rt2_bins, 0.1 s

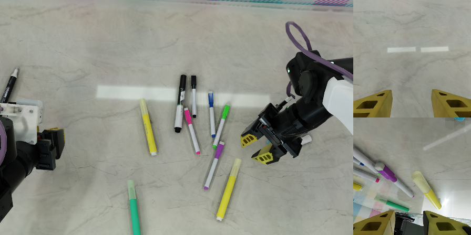R 342 -147 67, -28 55 -79, -67 -70 -24, 26. L 354 277 91, 71 -5 -70, -5 -100 2, 37. Camera 149 3 755, 35 1 -94, 4 -100 0

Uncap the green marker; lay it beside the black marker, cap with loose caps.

0 128 128 128 128 128 128 182 121 119 128 128 129 131 152
